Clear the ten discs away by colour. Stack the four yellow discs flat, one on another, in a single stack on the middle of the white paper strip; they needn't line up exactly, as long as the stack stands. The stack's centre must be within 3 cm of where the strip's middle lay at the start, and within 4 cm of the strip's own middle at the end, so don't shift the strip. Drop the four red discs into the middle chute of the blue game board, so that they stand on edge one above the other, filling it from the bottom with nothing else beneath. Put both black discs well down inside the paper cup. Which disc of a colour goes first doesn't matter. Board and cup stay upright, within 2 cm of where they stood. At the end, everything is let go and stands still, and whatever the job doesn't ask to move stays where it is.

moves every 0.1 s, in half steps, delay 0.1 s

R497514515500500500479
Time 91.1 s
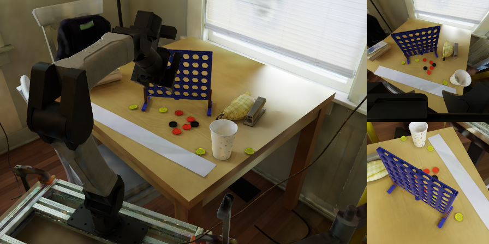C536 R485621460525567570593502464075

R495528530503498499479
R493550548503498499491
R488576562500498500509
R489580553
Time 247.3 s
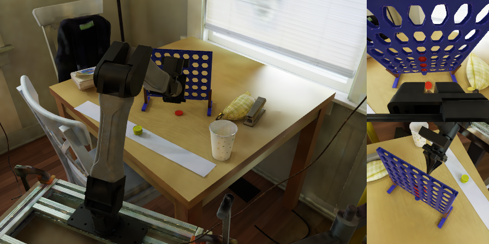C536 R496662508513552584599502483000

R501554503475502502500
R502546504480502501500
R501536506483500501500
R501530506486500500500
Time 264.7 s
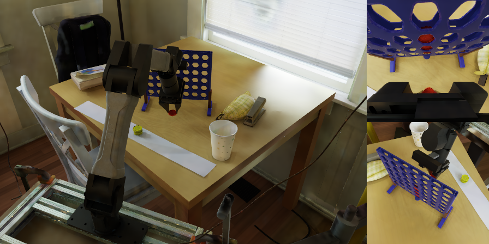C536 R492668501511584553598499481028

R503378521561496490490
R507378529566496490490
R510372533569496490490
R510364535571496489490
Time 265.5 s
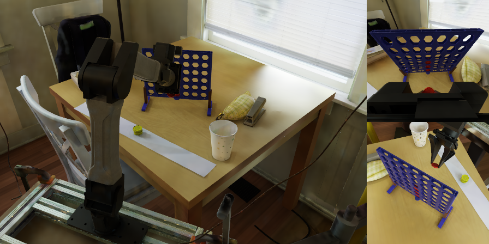C536 R491646503515546588599500483028

R505360522571496489490
R505358522571494489490
R504356519571494489490
R504354519573494488490
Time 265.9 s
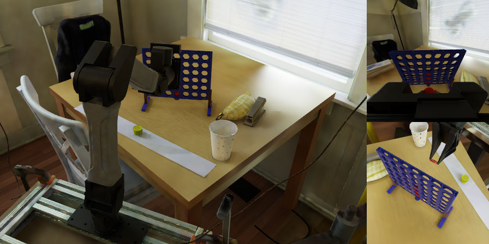C536 R492638505515524596599501484028

R502354518573494488490
R501358520573494488490
R503368521570494488490
R506392528564496489490
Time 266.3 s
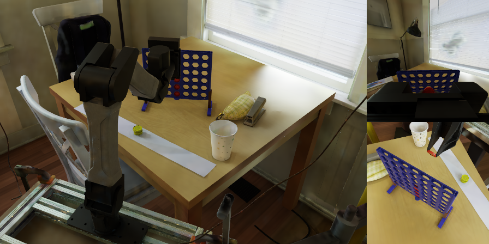C536 R492621509514488598599501486028

R505408532561496490490
R508422546556496491490
R508422553551496491490
R505422539544496491490
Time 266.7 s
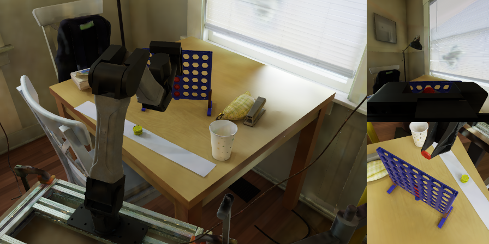C536 R494620516513471595599501487028

R502430530533498493490
R500440526523498494490
R499450528518498495490
R500460526512500496490
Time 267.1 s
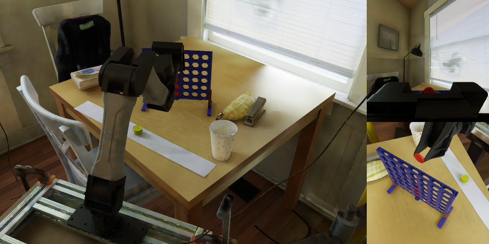C536 R495616521511460591599500488028

R501470520508500498490
R502474518508500498490
R502474518506500499490
R503476521506500499490
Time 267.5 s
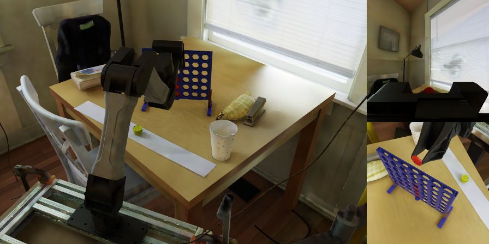C536 R495615524511458590599500488028

R503476521
R501478520
R502482516
R501482510
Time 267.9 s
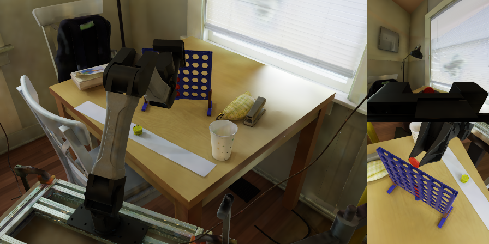C536 R496615526511456589599500488028

R502482508
R500480507
R500480507
R501482506
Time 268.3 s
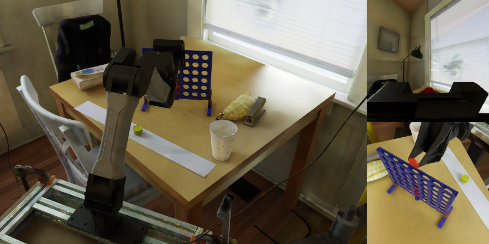C536 R496614527511456589599499488028

R499488504
R499496502
R500498500
hold
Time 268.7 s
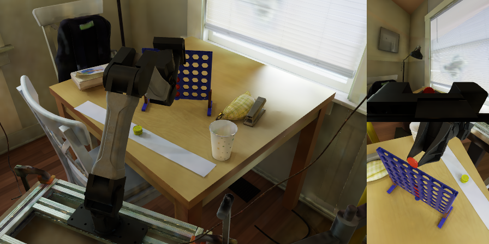C536 R496613528510456589599500488028

R501496498
R501494498
R501494498
R501496498
R501496498
R501496498
R500496500
R500496500
R500496500
R501496498
R501496498
hold
R498496499
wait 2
R500504500
R501510503
R501510503500500500490
R501514503
R502520504497500501490
R502524504
R501530506494500501490
R501532506
R501532506
R501532506
R501532506
R501532506
R501526506
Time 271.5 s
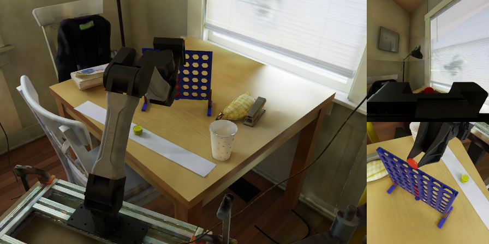C536 R496615528511457590599500488028

R501514503
hold
hold
hold
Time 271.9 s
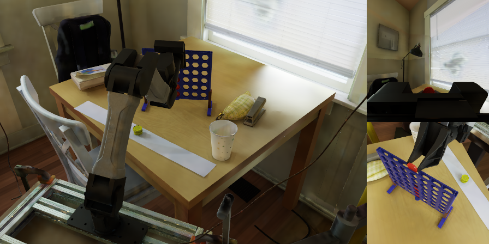C536 R496618529511459590599500488028

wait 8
R498498499500500500514
R498498499500500500514
R498498499502500501512
hold
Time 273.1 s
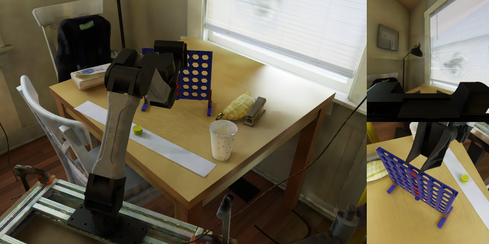C536 R496618529511459590599500488042

hold
hold
hold
hold
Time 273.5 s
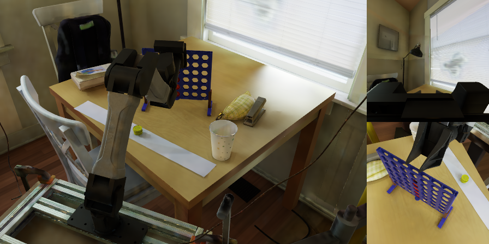C536 R496617529511458590599500488040

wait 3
R501482496503500499520
R498462492507500497520
R494460465507500497509
R492458442
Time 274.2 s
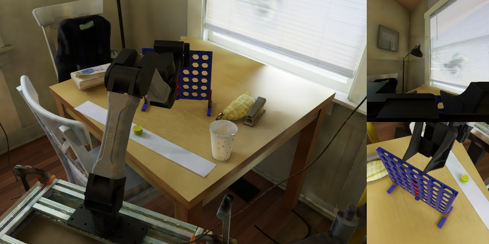C536 R496617528511458590599500488062

R490458431507500497500
R493452438496500499500
R495456449483498501500
R501470465483498501500
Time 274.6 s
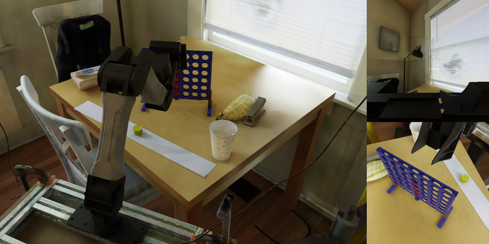C536 R493614520511459591599500488060

R504484472476500501500
R505512477466500504500
R504532479459500504500
R504528483467500503500
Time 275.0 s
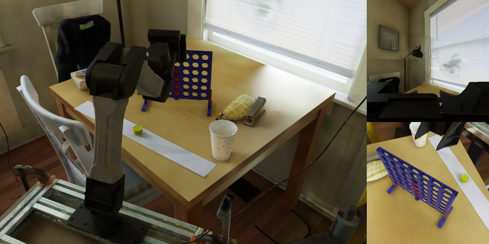C536 R493607516512465593599501488060

R505524482470500502500
R503526481470500502500
R504522476468500501500
R503512473471500500500
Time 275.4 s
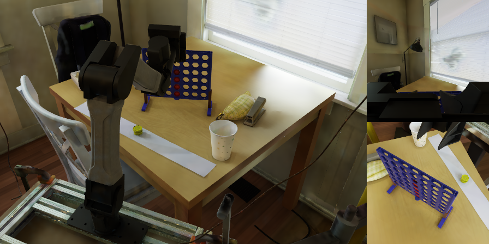C536 R493608514512477596599502488060

R504510479477498499500
R505510484483498501500
R505510492487498498500
R504504493491498499500
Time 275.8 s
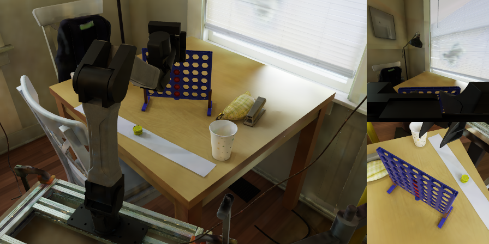C536 R493610512512485598599502488060

R504496493
R504490493
R504486493
R501482496
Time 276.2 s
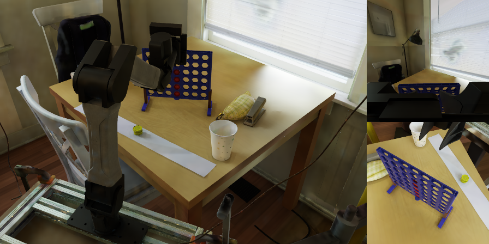C536 R493612511512489599599502488060

R498484499
R500490500
hold
R500504500
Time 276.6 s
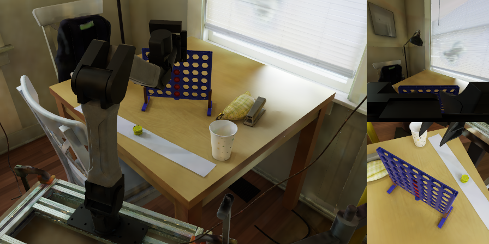C536 R493609511511488599599501489060

R500504500
R500504500
hold
hold
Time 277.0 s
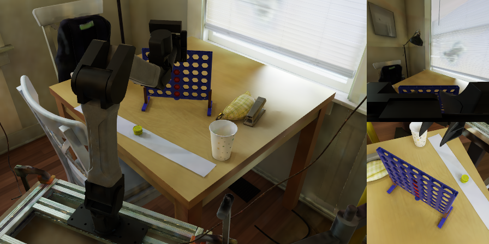C536 R493609511511488599599501489060

hold
hold
hold
hold
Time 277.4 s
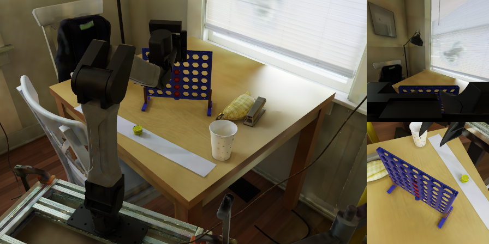C536 R493609511511488599599501489060

hold
hold
hold
hold
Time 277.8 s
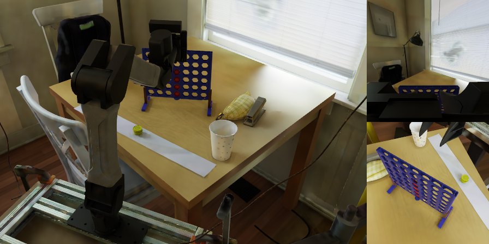C536 R493609511511488599599501489060

hold
hold
hold
hold
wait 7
done
